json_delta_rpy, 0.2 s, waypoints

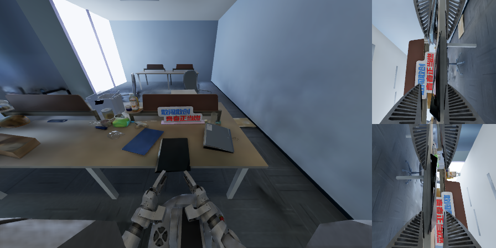R 256 24 10, 87 49 0, 0 0 100, 42. L 251 160 16, 95 -30 0, -1 -2 -100, 50. Base. Camera -113 23 636, 84 0 -55, 0 -100 0

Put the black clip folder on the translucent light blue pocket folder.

{"right": {"position": {"x": 2.0, "y": 4.5, "z": -0.2}, "rotation": {"roll": 0.0, "pitch": -0.1, "yaw": -0.7}, "grip": 0.36}, "left": {"position": {"x": -0.7, "y": 7.9, "z": -0.6}, "grip": 0.43}, "base": {"forward": -0.2, "left": 0.3, "turn_left": 0.0}}
